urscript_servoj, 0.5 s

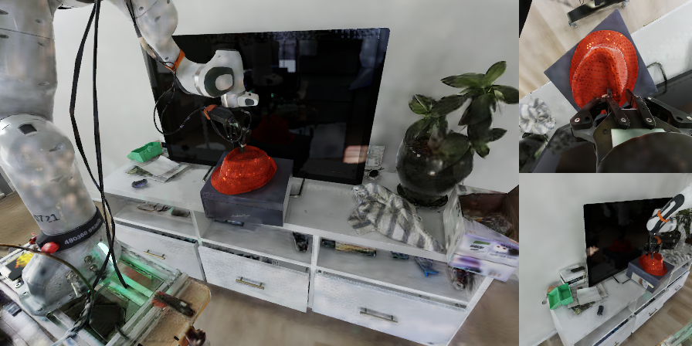R joints -10 18 0 -124 1 144 7, 552 -97 235, -1 0 -100, 28 96 -1, 38. Camera -167 -636 695, 71 45 -54, 50 -86 -6
servoj([-0.1762, 0.3088, 0.0066, -2.1727, 0.0115, 2.5091, 0.1189])
rq_move(145)

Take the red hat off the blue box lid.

servoj([-0.1772, 0.3085, 0.0065, -2.1725, 0.0104, 2.5103, 0.1163])
rq_move(255)
